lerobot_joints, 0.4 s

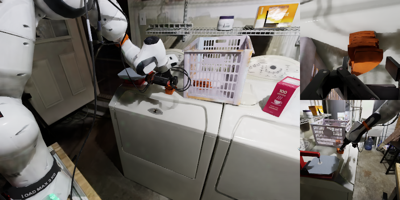R joints 5 26 -2 -116 24 174 -26, 723 13 47, 52 7 -85, -12 99 0, 64. Camera 44 -455 449, 62 58 -52, 67 -75 -4
{"j1.pos": 4.8, "j2.pos": 25.9, "j3.pos": -2.0, "j4.pos": -116.1, "j5.pos": 24.1, "j6.pos": 173.6, "j7.pos": -25.6, "grip.pos": 73}

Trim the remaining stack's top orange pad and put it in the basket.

{"j1.pos": 4.8, "j2.pos": 25.9, "j3.pos": -2.0, "j4.pos": -116.0, "j5.pos": 24.1, "j6.pos": 173.6, "j7.pos": -25.6, "grip.pos": 66}
